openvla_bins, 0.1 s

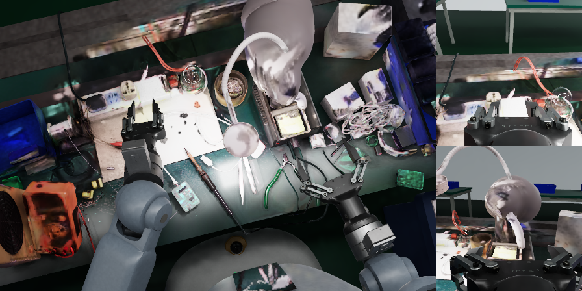R 211 2 963, -36 -84 40, 93 -37 6, 103. L -169 -97 1038, -11 -71 70, 99 -15 1, 42. Camera 1108, 0 -19 -98

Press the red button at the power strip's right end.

128 128 128 128 128 128 255 137 129 129 122 128 126 31
